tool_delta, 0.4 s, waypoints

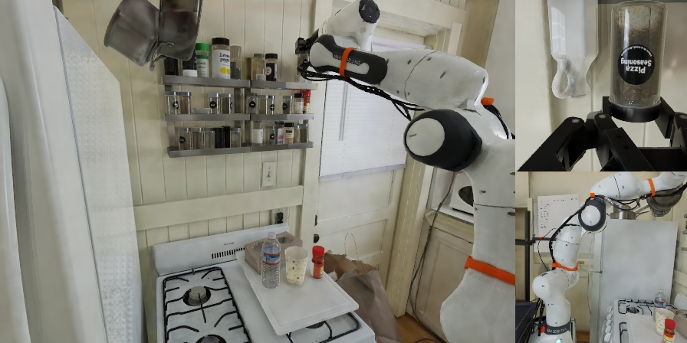R 173 -234 1054, -34 9 93, -94 0 -34, 44. Camera 659, 0 23 97, 100 -1 0

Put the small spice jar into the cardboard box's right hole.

R597499444448514491460
